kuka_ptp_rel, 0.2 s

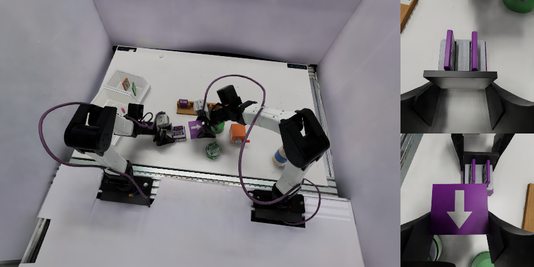R joints 39 102 61 -10 -53 -47, 239 45 102, -21 85 -48, 96 26 4, 62. L joints -1 90 21 14 63 52, 244 161 23, 24 -89 -38, -97 -26 1, 62. Camera -198 5 891, 47 3 -88, 11 -99 2

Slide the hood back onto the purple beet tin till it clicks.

R: PTP_REL {A1 -0.65, A2 5.23, A3 1.98, A4 2.46, A5 0.12, A6 0.12}
R: GRIP(20.4)
L: GRIP(21.8)
